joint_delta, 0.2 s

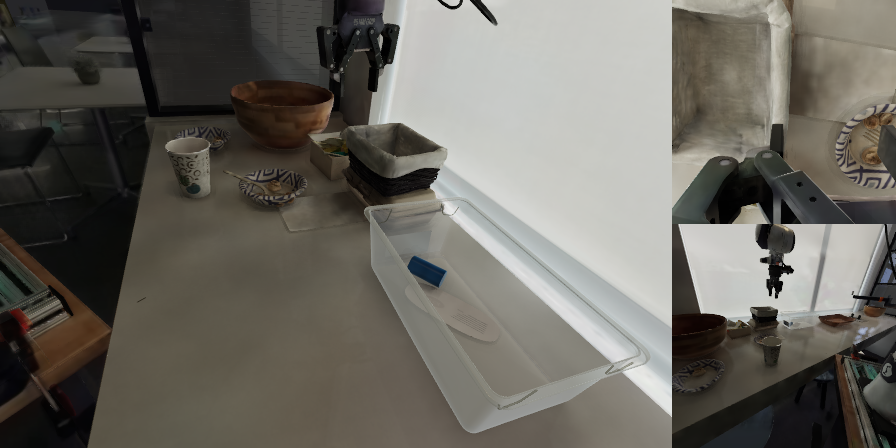R joints -3 28 -38 -96 20 122 -109, 556 -392 262, 6 -3 -100, -88 48 -7, 64. Camera 21 -691 396, 71 42 -57, 55 -83 8

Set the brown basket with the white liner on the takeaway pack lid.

R498506501508501499499499
